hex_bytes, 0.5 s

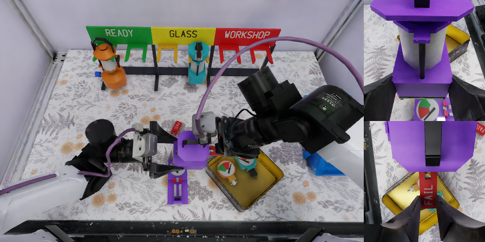R 105 485 203, -55 83 9, -2 -12 99, 21. L -5 544 213, 100 7 3, 2 14 -99, 68. Camera 708, 0 87 50, 100 -1 0

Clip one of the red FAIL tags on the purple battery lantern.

80981481481C7E37FDFFF800800800800800800BB7
